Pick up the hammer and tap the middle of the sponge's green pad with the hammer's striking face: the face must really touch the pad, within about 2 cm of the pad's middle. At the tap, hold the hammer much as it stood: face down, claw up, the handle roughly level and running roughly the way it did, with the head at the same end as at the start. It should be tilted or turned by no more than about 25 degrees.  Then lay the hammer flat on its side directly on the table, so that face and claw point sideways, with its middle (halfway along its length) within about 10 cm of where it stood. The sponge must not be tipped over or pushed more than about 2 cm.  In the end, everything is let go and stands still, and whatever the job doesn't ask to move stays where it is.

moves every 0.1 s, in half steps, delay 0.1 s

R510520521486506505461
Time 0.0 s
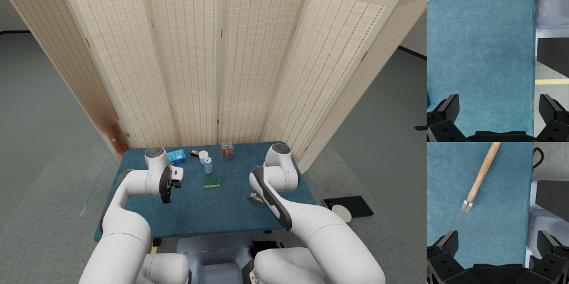C548 R567711357503600498509497400085e573623241 L445711352501600498503498400085e448623235

R523538542473510508461
R533560565459516513462
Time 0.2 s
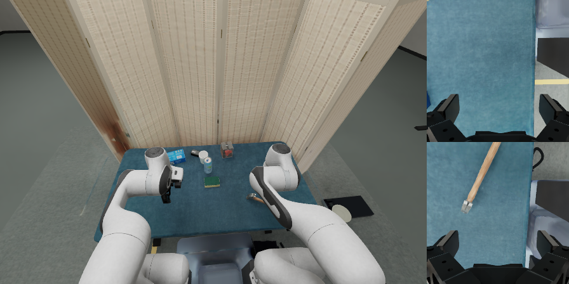C548 R567712358502600497508497400077e573622243 L445711352501600498503498400085e448623235

R541578582447520516477
R543590592440522517491
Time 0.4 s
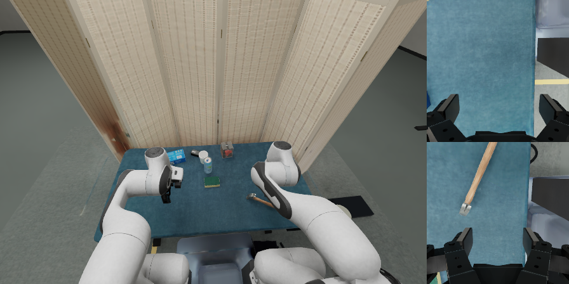C548 R569714360499599490504490401050e573620251 L445711352501600498503498400085e448623235

R542596596438520519500
R538600594440520519500
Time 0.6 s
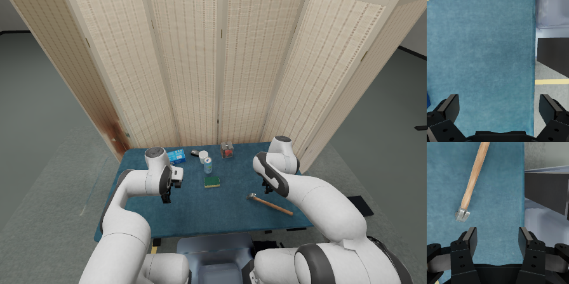C548 R572720366495597477499477403046e573616267 L445711352501600498503498400085e448623235

R535598587442518519500
R532598579442518519500
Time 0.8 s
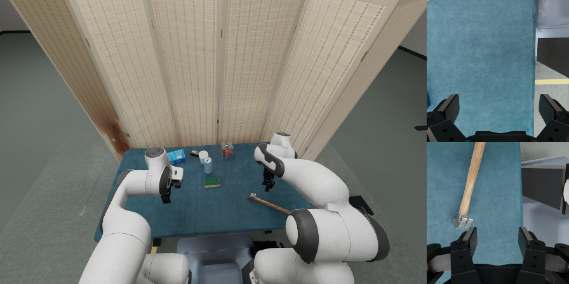C548 R575727371489593464494463407046e573617286 L445711352501600498503498400085e448623235

R528598573444518519500
R525602564446518520500
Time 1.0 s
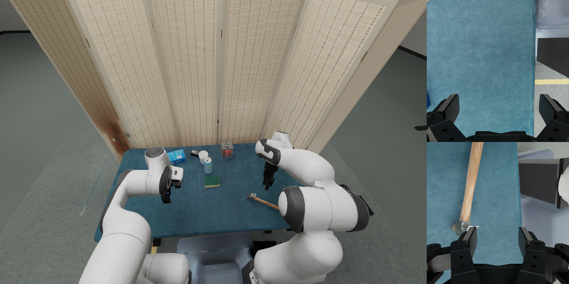C548 R577734376484586452491451414046e574621302 L445711352501600498503498400085e448623235

R523606558448518522500
R516610544448518522500
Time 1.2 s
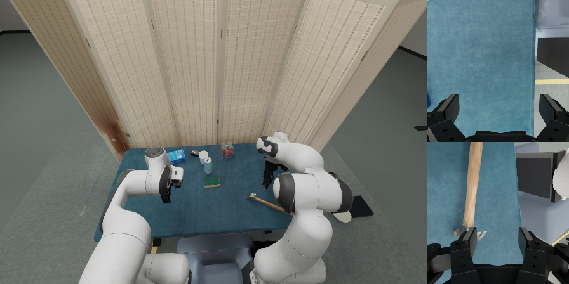C548 R579741380478579442489439421046e575627316 L445711352501600498503498400085e448623235

R511612535448518522500
R506600523460514517500
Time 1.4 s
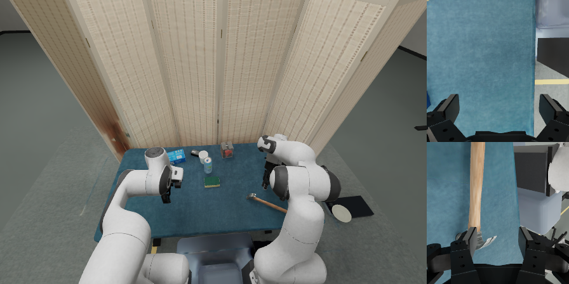C548 R580749382471570434488429430046e577636328 L445711352501600498503498400085e448623235

R501590514471510512500
R497554512483506507500
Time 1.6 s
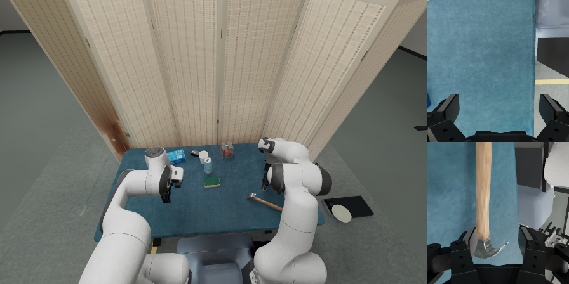C548 R581758382467562429489422438046e580645337 L445711352501600498503498400085e448623235

R493520509492504505500
R493496509496504504500
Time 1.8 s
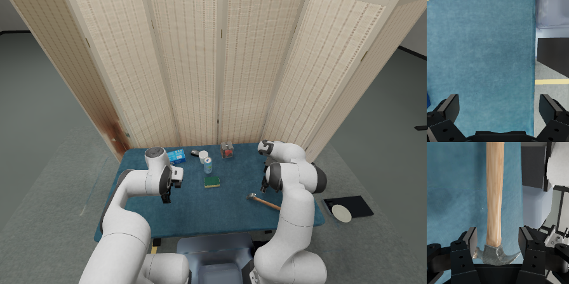C548 R581763383466558426489420442046e580650341 L445711352501600498503498400085e448623235

R493486509498504504500
R494488505
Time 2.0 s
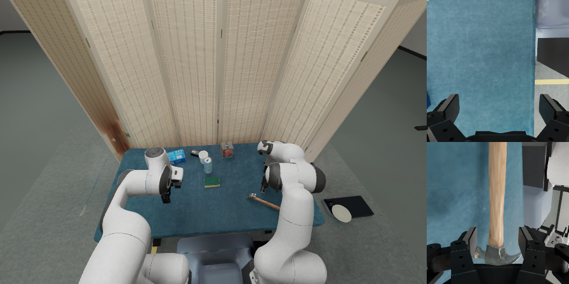C548 R581763383465558426489419442046e580651342 L445711352501600498503498400085e448623235

R494492503
R496496500
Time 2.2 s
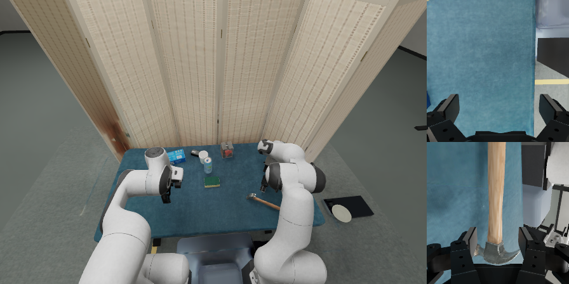C548 R581762384465558426490419442046e580651342 L445711352501600498503498400085e448623235

hold
hold
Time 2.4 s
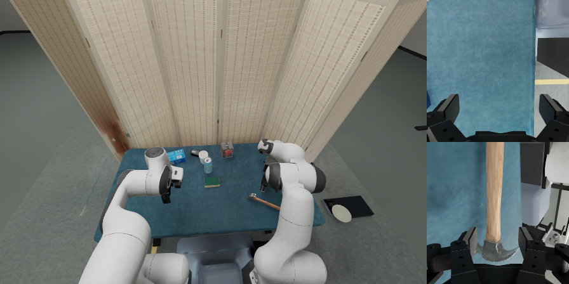C548 R580762384464557426490419442046e581651342 L445711352501600498503498400085e448623235

hold
R500504502
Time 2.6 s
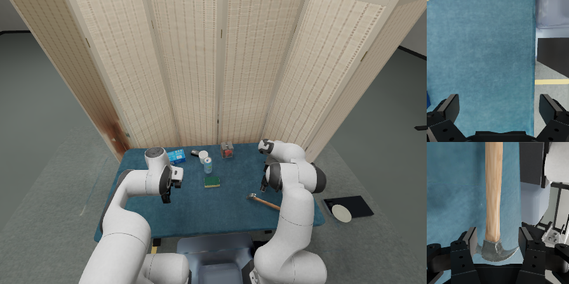C548 R580762384463557426490419443046e581651342 L445711352501600498503498400085e448623235

R498504502
R498504502
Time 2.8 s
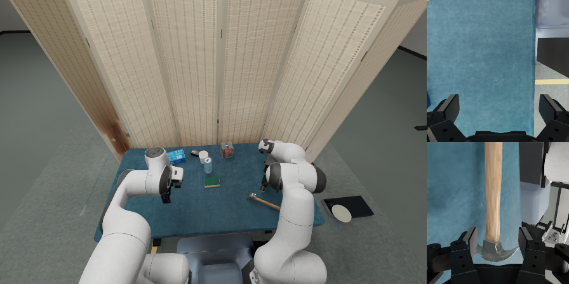C548 R581762384463557426489419443046e581651342 L445711352501600498503498400085e448623235

R498504502
R500504500
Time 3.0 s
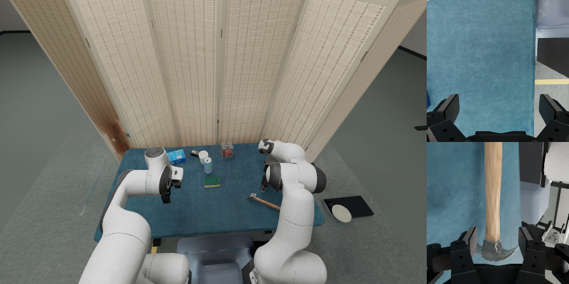C548 R580762384463557426489419443046e581651342 L445711352501600498503498400085e448623235

R502504500
R502502502
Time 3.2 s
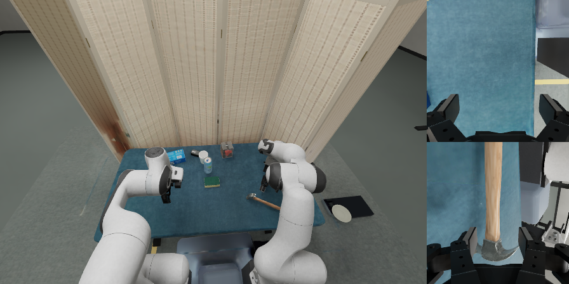C548 R580762383463556426490419443046e581651342 L445711352501600498503498400085e448623235

hold
hold
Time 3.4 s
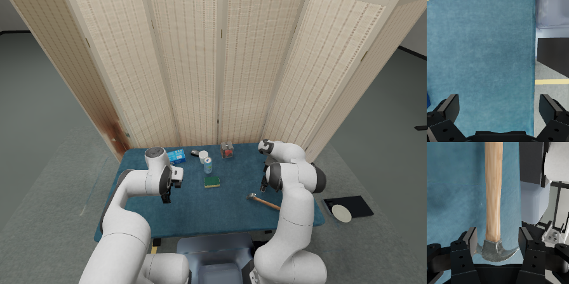C548 R580762384463556426489418443046e581651342 L445711352501600498503498400085e448623235

hold
hold
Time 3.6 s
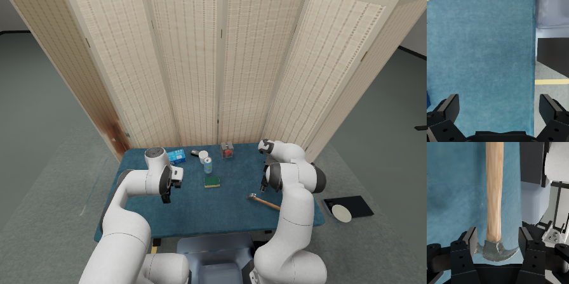C548 R580762384463557426489419443046e581651342 L445711352501600498503498400085e448623235

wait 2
R493512485
R486526473500502500500
R479538458
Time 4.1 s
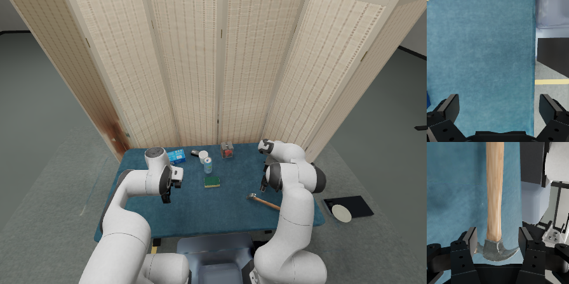C548 R580762384463556426490418443046e581651342 L445711352501600498503498400085e448623235

R476546450500504500500
R480536456
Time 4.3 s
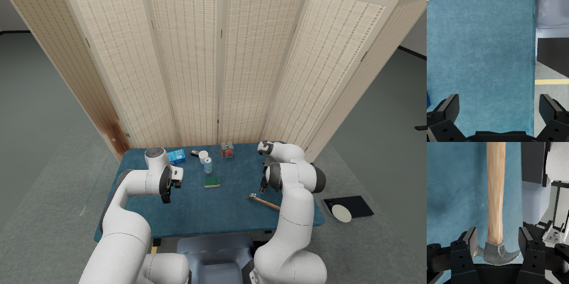C548 R579765382462556426489418444046e581652342 L445711352501600498503498400085e448623235

R481530458
R483524464
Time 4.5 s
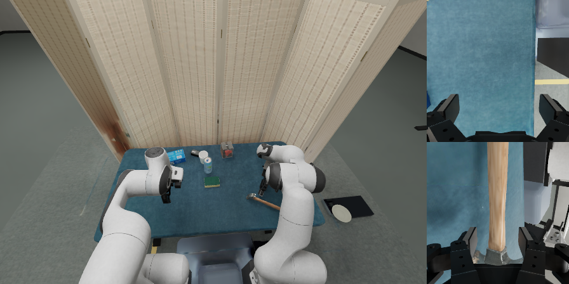C548 R577768378462555426489417445046e581652342 L445711352501600498503498400085e448623235

R483520468
R485516469
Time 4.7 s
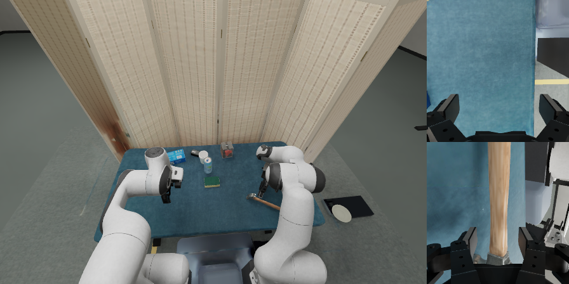C548 R577770377461554426489417445046e581652342 L445711352501600498503498400085e448623235

R486512471506500499500
R486510473506500499500
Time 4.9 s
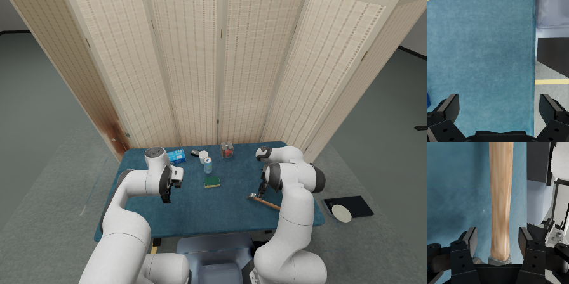C548 R576772375461554426489417445046e581652342 L445711352501600498503498400085e448623235

R488506475506500499500
R488502475506500499500
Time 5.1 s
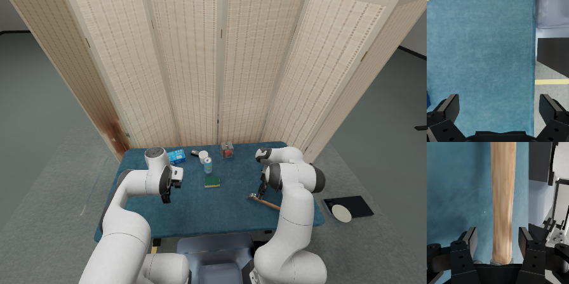C548 R575773374461554426489417445046e581652342 L445711352501600498503498400085e448623235

R488502475506498499500
R490498477506498499500
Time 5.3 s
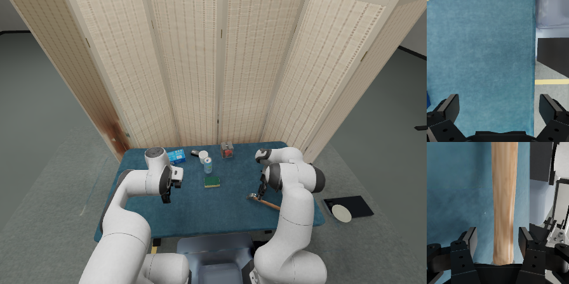C548 R575774373460554426489417445046e581652342 L445711352501600498503498400085e448623235

R492496479506498499500
R493492483506498499500
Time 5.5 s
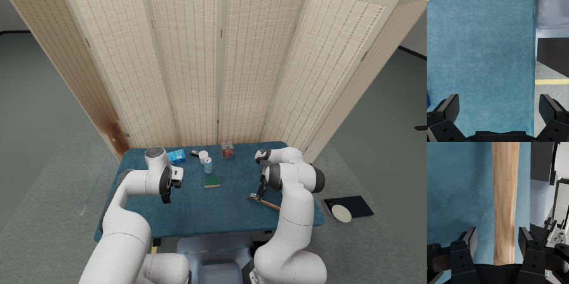C548 R574775373460554426489417446046e581652342 L445711352501600498503498400085e448623235

R495490486506498499500
R495490488506498499500
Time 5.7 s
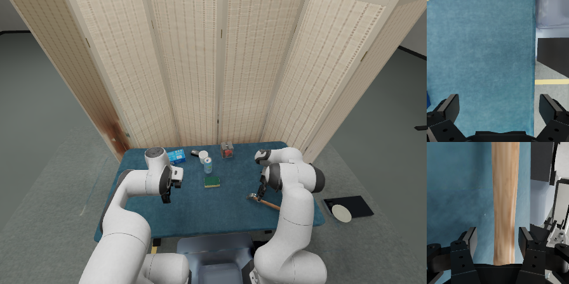C548 R574775372460554426489417446046e580651342 L445711352501600498503498400085e448623235

R495490488506498499500
R495490486506498499500
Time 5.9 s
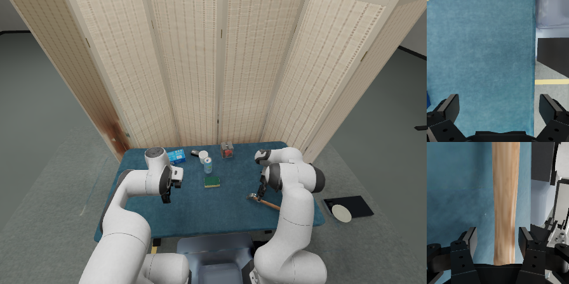C548 R574775373461555426488417445046e580651342 L445711352501600498503498400085e448623235

R497492484
R499496486
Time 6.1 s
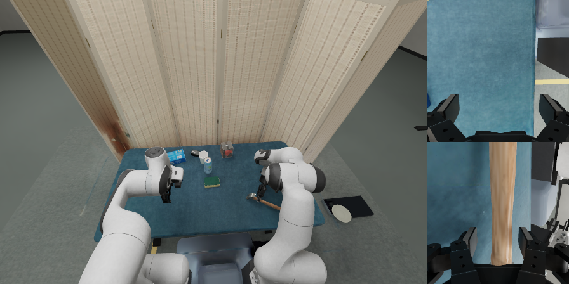C548 R573774372461556427488418444046e580649341 L445711352501600498503498400085e448623235

R503500490
R504504496
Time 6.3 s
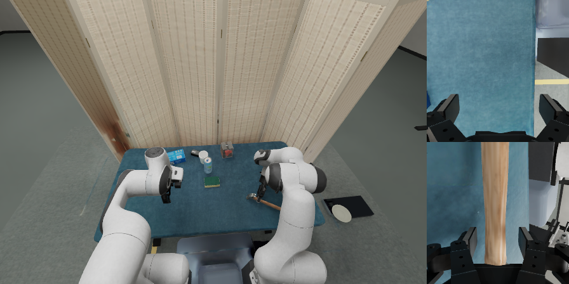C548 R573773371462557427488419443046e579648340 L445711352501600498503498400085e448623235

R504506502
R504506504
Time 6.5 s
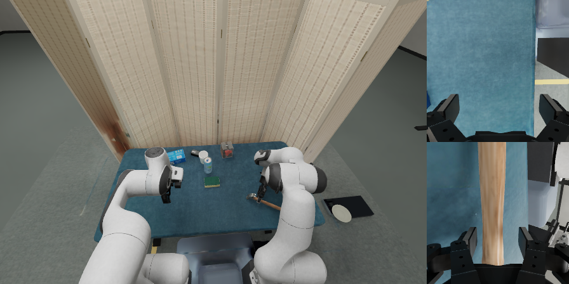C548 R573773370462557427488419443046e579647339 L445711352501600498503498400085e448623235

R501506506
R500506506
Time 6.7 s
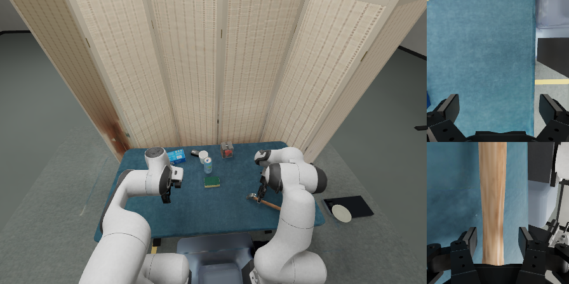C548 R573773370462557427488419443046e579647339 L445711352501600498503498400085e448623235

R500506506
R500506504
R500506504
R500506504
R500506506
R500504504
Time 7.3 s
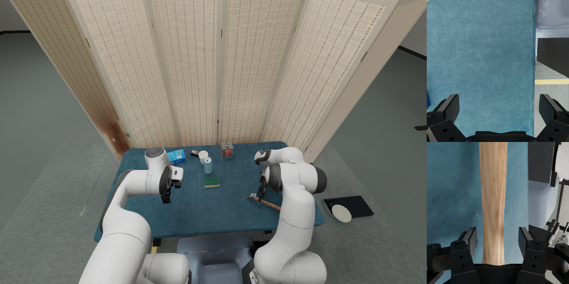C548 R573773370462557427488419443046e579647339 L445711352501600498503498400085e448623235

R500502504
hold
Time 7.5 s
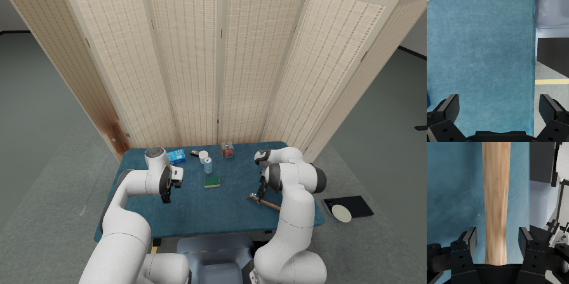C548 R573774370462557427488419443046e579648340 L445711352501600498503498400085e448623235

hold
hold
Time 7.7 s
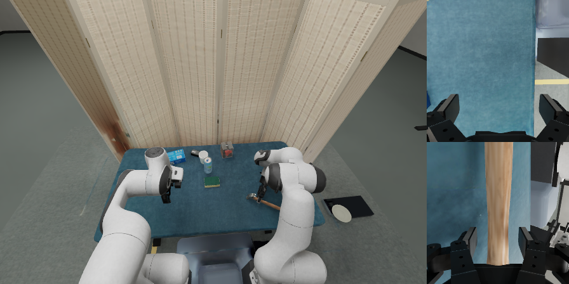C548 R573774371462557427488419443046e579648340 L445711352501600498503498400085e448623235

R500496498
R498496498
R498496498498500500460
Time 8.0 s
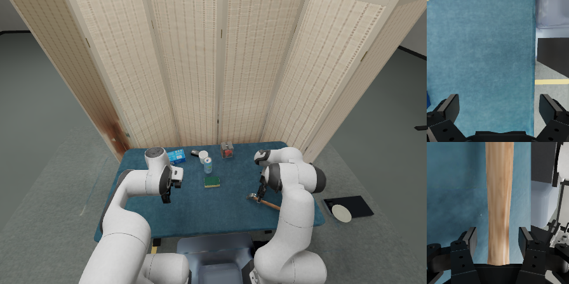C548 R574774371462557427488419443046e579648340 L445711352501600498503498400085e448623235

R498496498498500500460
R500496498500500500460
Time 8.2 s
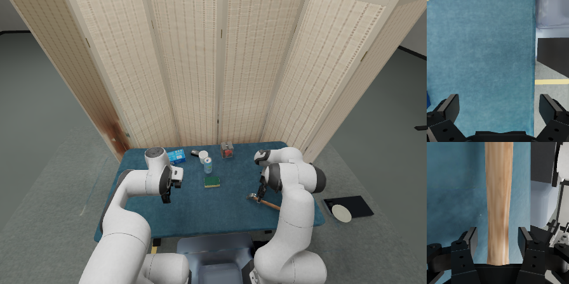C548 R573774371462557427488419443037e579648340 L445711352501600498503498400085e448623235

R500498500500500500470
R500498500500500500479
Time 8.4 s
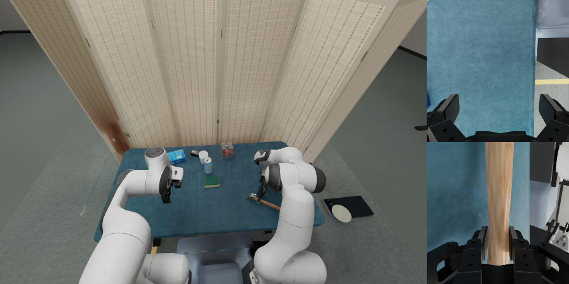C548 R573774371462557427488419443021e579648340 L445711352501600498503498400085e448623235

R500498500500500500479
R500498500500500500479
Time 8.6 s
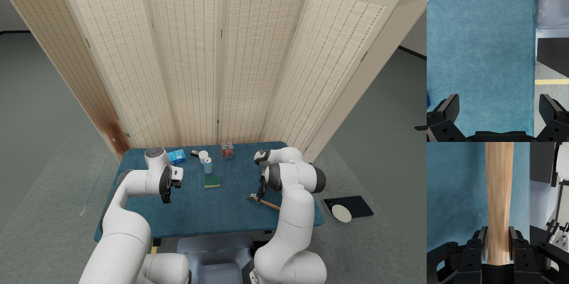C548 R573774371462556427488419443021e579648340 L445711352501600498503498400085e448623235

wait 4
R496476502
R492454505
R475426512
R460402517500502496490
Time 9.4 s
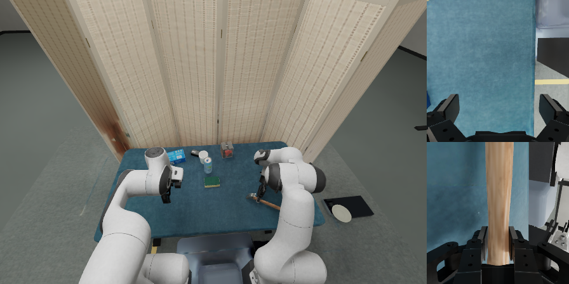C548 R573773371462556427489418443021e579648340 L445711352501600498503498400085e448623235

R431390528503502492490
R409388537503502490490
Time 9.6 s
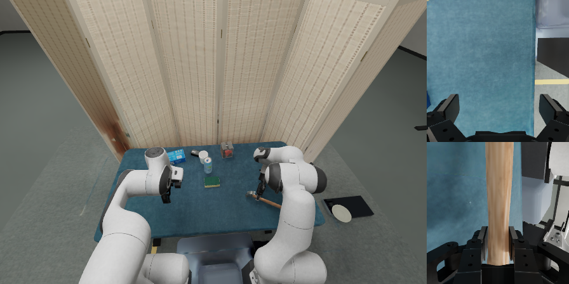C548 R570767373462556426490418443021e578646338 L445711352501600498503498400085e448623235

R388402543503502488490
R376420546501502488490
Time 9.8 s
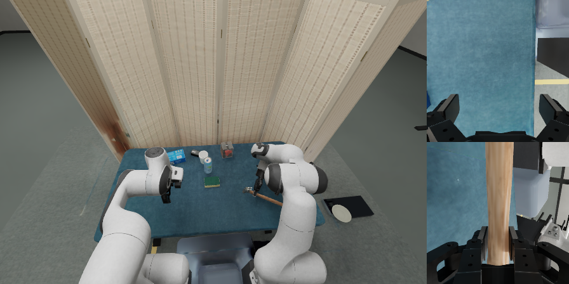C548 R564759377462557427488419442021e576643336 L445711352501600498503498400085e448623235

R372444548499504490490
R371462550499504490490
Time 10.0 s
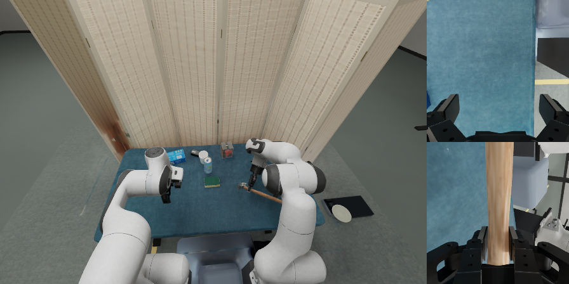C548 R554754381464559428487420441019e572641334 L445711352501600498503498400085e448623235

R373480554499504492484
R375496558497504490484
